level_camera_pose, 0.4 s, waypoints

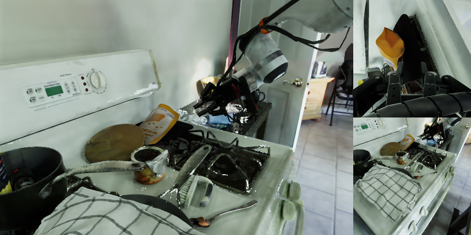R 79 291 821, -85 48 -20, 46 87 14, 32. Camera 373, 0 36 93, 100 0 0
R520573455415548480546587514032

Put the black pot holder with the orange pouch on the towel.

R518578455414547479546588511032
